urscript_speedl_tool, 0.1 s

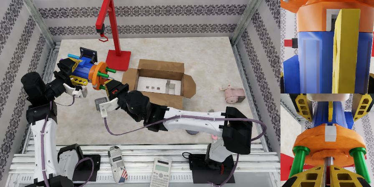R -138 636 401, -70 5 71, 7 -99 14, 5. L -253 628 460, 58 15 80, -6 99 -14, 86. Camera 956, -2 87 49, 100 2 0

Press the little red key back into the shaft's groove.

speedl(in_tool([0.008, -0.001, -0.003, 0.01, 0.04, 0.00]), a=5) # right
rq_move(255) # right
speedl(in_tool([-0.004, 0.001, -0.001, 0.00, 0.00, 0.00]), a=5) # left
rq_move(130) # left
